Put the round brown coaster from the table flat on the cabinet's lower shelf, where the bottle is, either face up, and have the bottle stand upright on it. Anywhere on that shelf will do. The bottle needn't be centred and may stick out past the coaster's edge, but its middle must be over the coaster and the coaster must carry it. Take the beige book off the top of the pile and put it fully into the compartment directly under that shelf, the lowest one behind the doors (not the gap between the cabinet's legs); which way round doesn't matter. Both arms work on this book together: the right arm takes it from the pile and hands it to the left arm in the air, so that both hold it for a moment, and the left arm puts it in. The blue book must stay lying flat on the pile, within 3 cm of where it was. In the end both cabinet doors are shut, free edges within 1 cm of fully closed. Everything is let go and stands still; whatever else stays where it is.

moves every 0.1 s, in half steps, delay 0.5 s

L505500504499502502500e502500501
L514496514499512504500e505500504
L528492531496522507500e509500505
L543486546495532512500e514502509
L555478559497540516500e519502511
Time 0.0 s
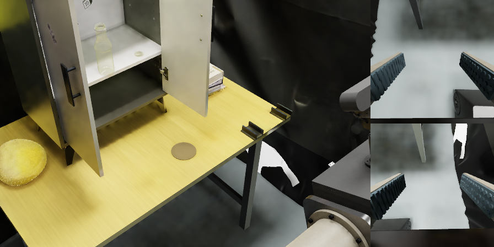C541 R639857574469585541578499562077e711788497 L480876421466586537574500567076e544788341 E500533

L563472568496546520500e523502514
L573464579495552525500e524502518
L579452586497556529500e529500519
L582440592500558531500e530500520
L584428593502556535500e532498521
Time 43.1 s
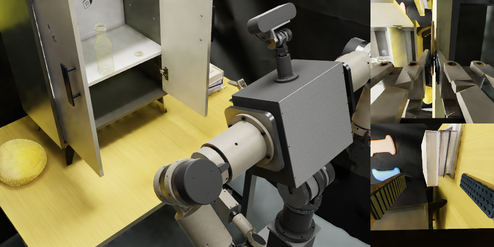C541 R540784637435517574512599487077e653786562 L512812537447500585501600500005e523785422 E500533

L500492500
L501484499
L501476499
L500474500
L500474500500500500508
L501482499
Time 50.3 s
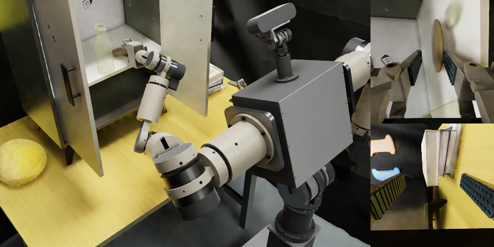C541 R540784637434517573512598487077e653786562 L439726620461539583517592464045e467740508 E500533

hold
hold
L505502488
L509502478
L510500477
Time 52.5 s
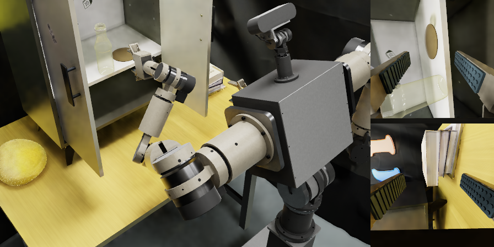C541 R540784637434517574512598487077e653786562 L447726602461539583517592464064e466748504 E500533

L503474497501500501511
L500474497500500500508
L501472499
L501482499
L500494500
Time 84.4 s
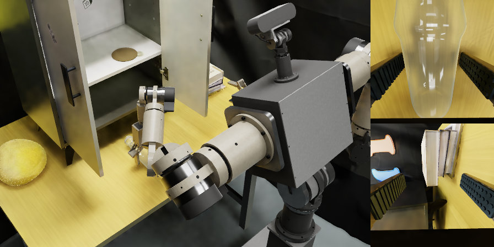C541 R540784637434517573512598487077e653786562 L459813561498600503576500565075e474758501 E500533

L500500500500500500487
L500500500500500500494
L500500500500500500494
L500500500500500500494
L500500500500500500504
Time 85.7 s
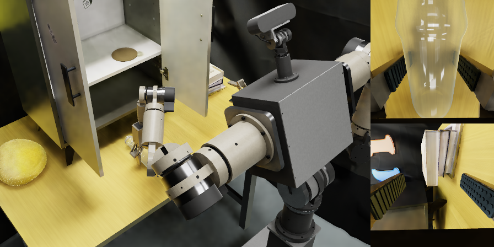C541 R540784637434517573512598487077e653786562 L459812561498600502576500565060e474757501 E500533

L505482491
L509478490
L511478491
L509478490e483496495
L509478490e479494494
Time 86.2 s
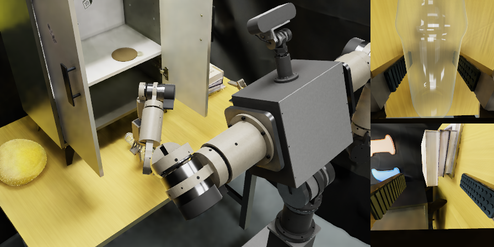C541 R540784637434517573512598487077e653786562 L459808560498600503576500565060e471756501 E500533

L503488494
hold
hold
hold
hold
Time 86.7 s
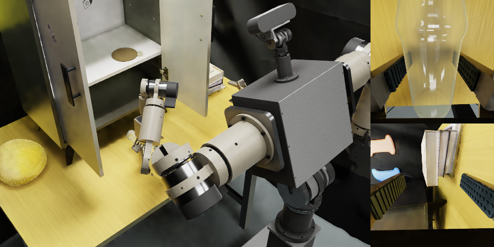C541 R540784637434517574512598487077e653786562 L462803558498600503576500565060e470756501 E500533

L496492507503500506500e503498503
L486468530512502516500e506494508
L475436556524506527500e509488514
L472402578536508538500e513484518
L481370589544508543500e516480521
L495340588551508545500e519476523
L508320578556508543500e521476525
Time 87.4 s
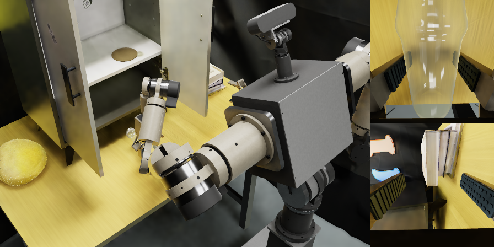C541 R540784637434517574512598487077e653786562 L460799560492599507577502564060e470755502 E500533

L524316560555508537500e521476522
L537322539552508532500e519476520
L541346521545508525500e518480516
L534384507536506517500e513486512
L521432501522504509500e507492507
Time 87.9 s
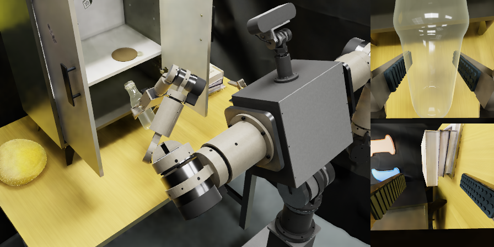C541 R540784637434517574512598487077e653786562 L456760583457575549579506561060e474750507 E500533

L508478500506502503500e503496503
hold
hold
hold
hold
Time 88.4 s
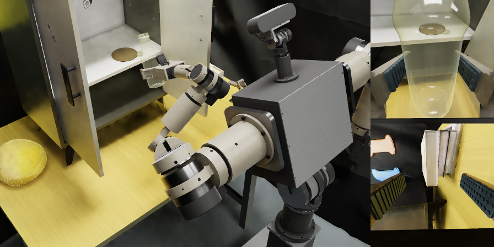C541 R540784637434517574512598487077e653786562 L465723588448541575582500557060e478745511 E500533

L496498504501498501500e500500500
L489490517506498503500e497502497
L480482531511498502500e494502497
L468476541516496504500e491504495
L458470551517494505500e491504495
L452468559519496506500e490502496
L449468562519498509500e487506493
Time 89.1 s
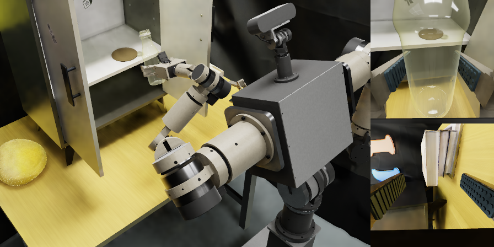C541 R540784637434517574512598487077e653786562 L465722590447540575582500558060e478745511 E500533

L446472559519498512500e487504493
L447474557518500513500e486506492
L450482554513502512500e488504492
L457490550510504512500e488504492
L464496545508504512500e488504492
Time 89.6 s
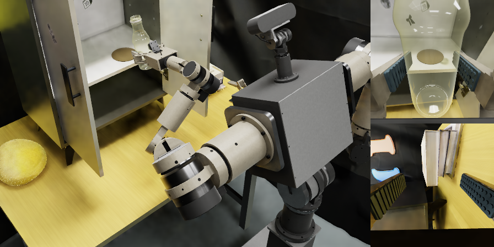C541 R540784637434517573512598487077e653786562 L454714604443524579580494559060e476746510 E500533

L470502538506506511500e490504493
L477506531505506510500e491506492
L483508522503504506500e496502496
L491504513e497502497
L497502503e499500499
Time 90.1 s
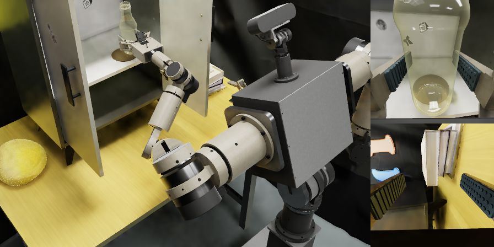C541 R540784637434517573512598487077e653786562 L441708620444505582582497557060e472747508 E500533

hold
hold
hold
hold
L496508507
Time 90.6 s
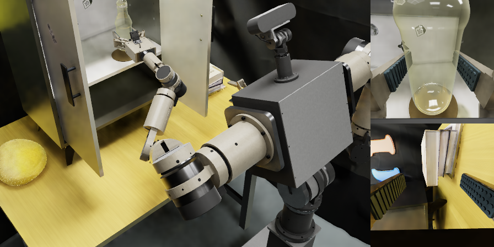C541 R540784637434517573512598487077e653786562 L437709626447499585585500553060e471748507 E500533

L492516512
L493514510497500500500
L496512510
L496510510
L495510509e487492499
L496510507499500499500e484490499
L496508504
L497506506
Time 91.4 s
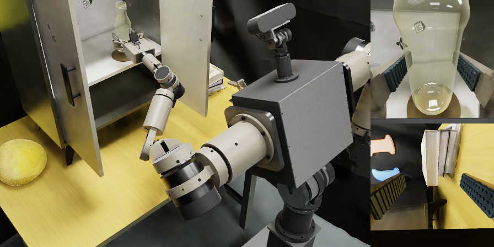C541 R540784637434517573512598487077e653786562 L436712629447500585585500553060e470747507 E500533

L497506506
L497506503
L497506503
L497504503
L499504501
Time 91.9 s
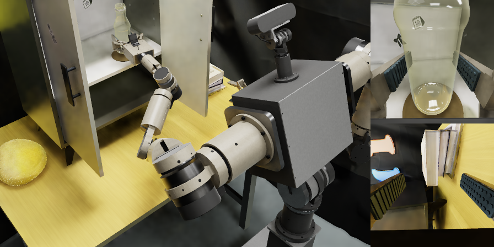C541 R540784637434517573512598487077e653786562 L435715630447501585585500553060e469746507 E500533

L501504501
L501506501
L500504500499500499500
L500504500
L499502501
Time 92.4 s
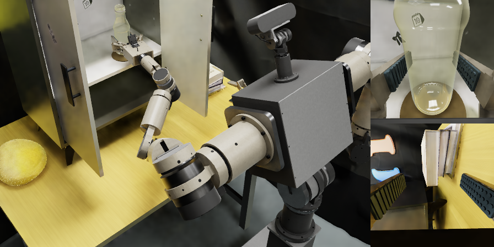C541 R540784637434517573512598487077e653786562 L434717631447500585585500553060e469746507 E500533

L499504501e491498498
L500504500
L500502500
L500504500
L500504500
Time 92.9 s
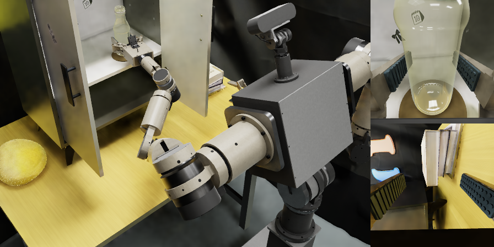C541 R540784637434517573512598487077e653786562 L434718632447501585585500553060e469746507 E500533

L500504500
L501504499
hold
L500502500500500500516
L500502500500500500516
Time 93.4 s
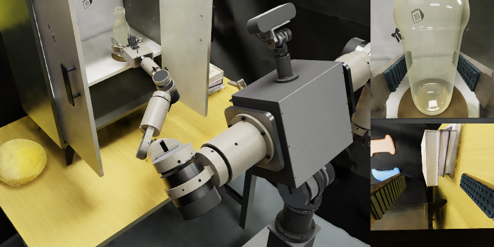C541 R540784637434517573512598487077e653786562 L434719632447501585585500553060e468746506 E500533

L500500500500500500512
hold
hold
hold
hold
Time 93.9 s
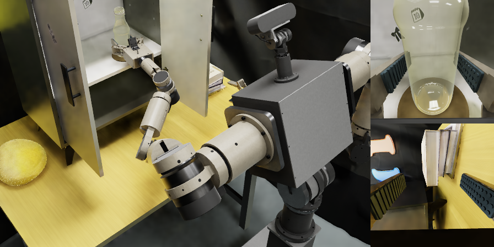C541 R540784637434517573512598487077e653786562 L434720632447501585585500553073e468747506 E500533

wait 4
L503498497e499502499
L511490485501500501500e500510494
L520482469502498504500e501520490
L529480456502498504500e502528486
L536480443502500504500e503534481
L537484433e503538479
L538492429e505536477
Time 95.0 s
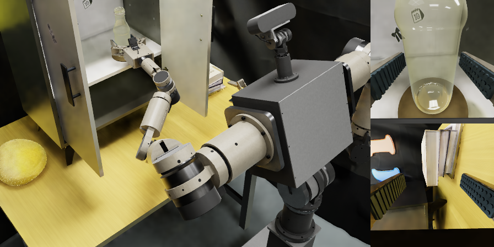C541 R540784637434517573512598487077e653786562 L435719631447501585585500553075e468748506 E500533

L537498428500500497500e508536477
L530504432498502496500e506532479
L524508441498504496500e505528480
L518510454498502496500e506522484
L510508474e504512493
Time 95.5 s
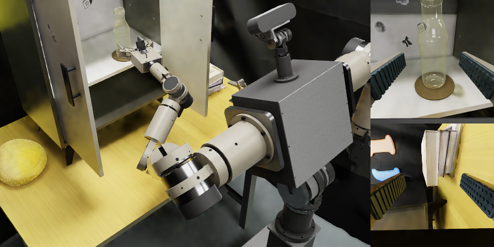C541 R540784637435517574512598487077e653786562 L444713613446498584584502554075e469756501 E500533

L502502491e500504497
hold
hold
hold
hold
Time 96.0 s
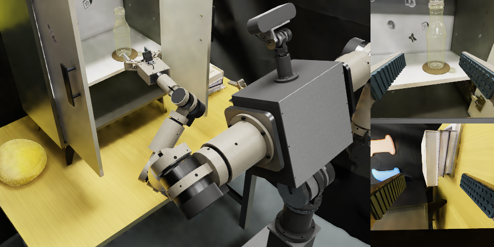C541 R540784637435517574512598487077e653786562 L450715599447501585585500553075e470763496 E500533

L497504497e500502497
L488512492497496503500e500510492
L479524484496492507500e501520482
L471536476498490511500e500532467
L466548466495488514500e501540455
L466558458492486517500e503546446
L471564452491486524500e506550435
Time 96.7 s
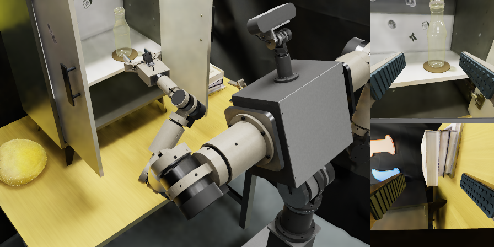C541 R540784637435517574512598487077e653786562 L449716598446501584584501554075e471765494 E500533

L479570446487488529500e510552425
L489574441484490529500e512550416
L501574436483490533500e516546409
L520576434480494539500e518542400
L540578436478500539500e522536393
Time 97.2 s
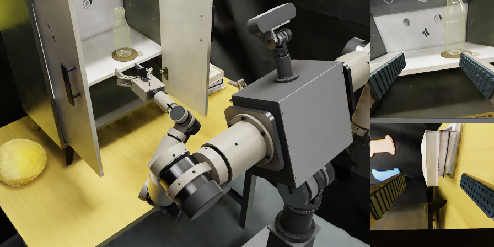C541 R540784637435517574512598487077e653786562 L441727589437496578577515563075e471774484 E500533

L558580437475502542500e525528390
L577578437474508544500e525518390
L595580438472514542500e525508384
L611580439473518541500e525500390
L625578438473522541500e524490394
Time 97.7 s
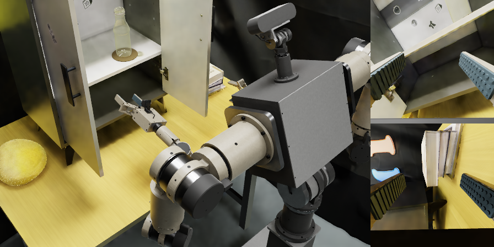C541 R541784637435517574512598487077e653786562 L442746572435485574560549563075e475786459 E500533

L634578433473526538500e522482399
L641574429475528534500e520476404
L645568424476530532500e517472413
L642562422479532529500e513468420
L634554422483530525500e513466430
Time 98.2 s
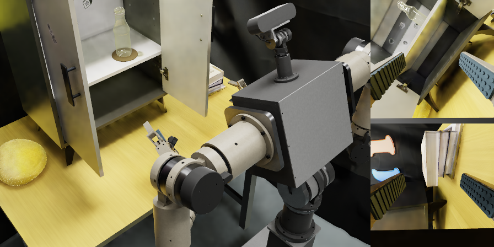C541 R541784637435517574512598487077e653786562 L472768554455480587535586537075e482788426 E500533

L624544421485528522500e509468440
L611536426487528518500e503468449
L595530432488524513500e504472457
L574520443492518512500e503476467
L553512459496514507500e500484479
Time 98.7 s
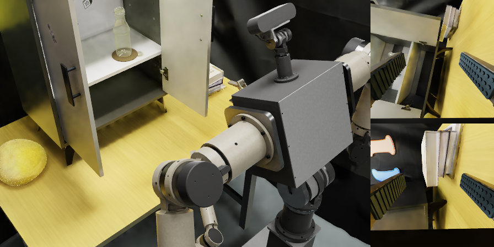C541 R541784637435517574512598487077e653786562 L511786533488490599512599511075e486781403 E500533

L530508476497508503500e500490489
L511504491e500496494
hold
hold
hold
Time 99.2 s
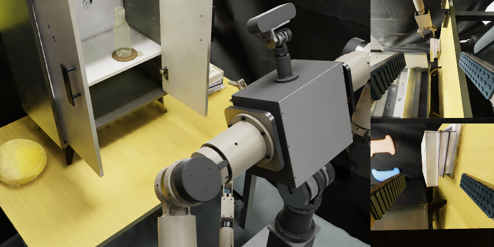C541 R541784637435517574512598487077e653786562 L534792517508499600501600501075e487774393 E500533

hold
R489504509e493502510
R463512531500498500500e469508531
R439518558e446510553
R431516572e435506565
R439508569e440500559
R461502548e461498537
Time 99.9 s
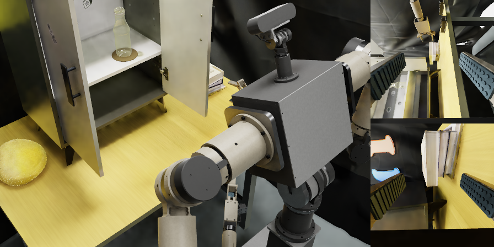C541 R539785638434518573512598487077e650786565 L537793515511500599500600500075e487773392 E500533

R485500519e485498513
R497498503
hold
hold
hold
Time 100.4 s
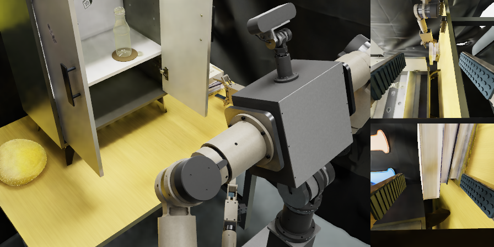C541 R524789653434518573512598487077e639787576 L537793515511500599500600500075e487773392 E500532

R496504507500500500491
R492508512500498500491
R495506509500500500493
R498504509500500500493
R493504510500500500494e501500531
R493504510e500500533
R493500507
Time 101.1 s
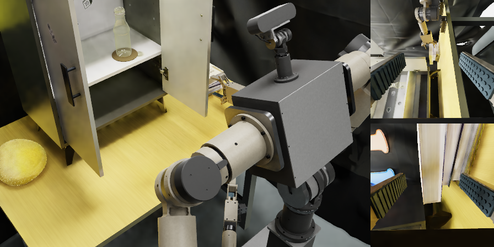C541 R523790655433517572512598487069e637787579 L537793515511500599500600500075e487773391 E500532

R495502509
R493502507
R493500507
R496500504
R497500503e501500517
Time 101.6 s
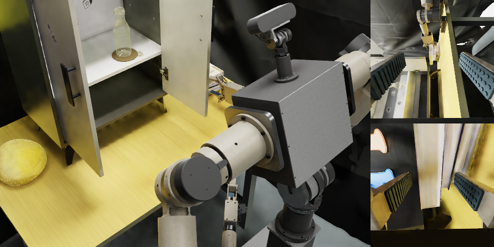C541 R521791657434518573512598487063e636787584 L537793515511500599500600500075e487773391 E500532

R496498504e501498520
R496498504
R496500504
R496500504
R496500504
